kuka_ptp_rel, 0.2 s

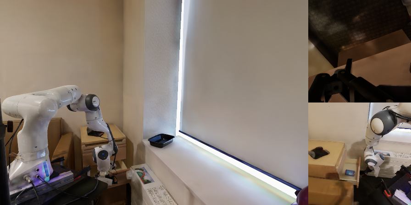R joints 11 79 -7 -99 132 153 -152, 471 29 -276, 30 27 -91, -51 86 9, 86. Camera -374 -823 518, 88 45 -12, 46 -89 2

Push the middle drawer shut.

PTP_REL {A1 0.34, A2 -0.08, A3 -0.31, A4 -0.22, A5 0.43, A6 -0.24, A7 -0.09}
GRIP(85.8)
